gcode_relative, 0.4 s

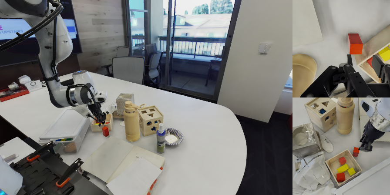R 507 81 125, 20 0 -98, 16 99 3, 41. Camera 16 -546 658, 77 46 -45, 50 -86 -2

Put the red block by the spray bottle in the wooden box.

G91 G1 X0.0 Y-0.3 Z0.1 A0.1 B0.0 C-0.2 S40.5
